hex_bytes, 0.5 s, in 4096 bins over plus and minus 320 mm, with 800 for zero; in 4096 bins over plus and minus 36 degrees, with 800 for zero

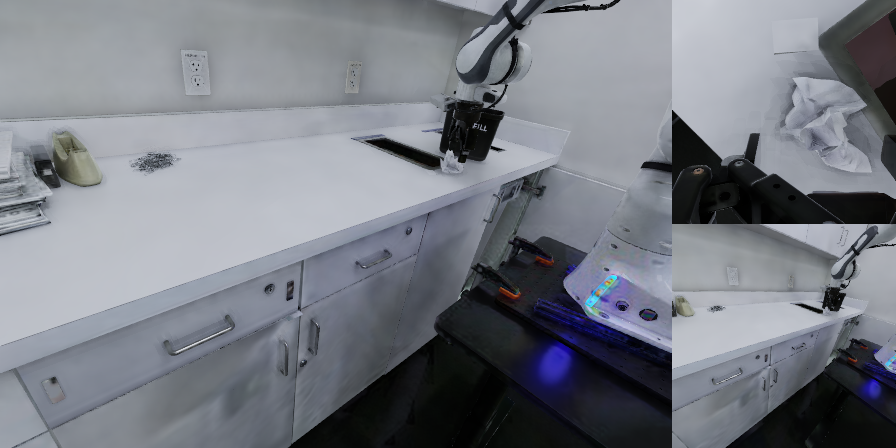R 398 279 972, 2 100 -1, -2 1 100, 88. Camera 327, 5 49 87, 99 -10 0

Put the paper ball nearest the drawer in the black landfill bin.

8007FC8457FE7E77EE73C
